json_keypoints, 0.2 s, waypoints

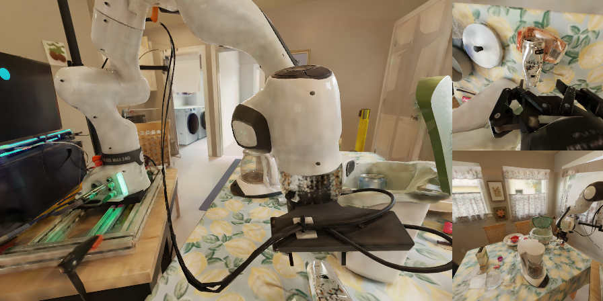R 463 -375 103, 21 7 -98, -93 31 -17, 85. Camera 268 -629 407, 12 96 -27, 99 -14 -4
{"arm": {"points": [437.9, -384.2, 219.6, 511.8, -391.5, 111.7, 413.8, -359.1, 93.4]}}

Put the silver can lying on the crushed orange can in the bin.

{"arm": {"points": [448.0, -392.1, 204.9, 525.6, -397.1, 99.4, 427.8, -365.2, 78.3]}}
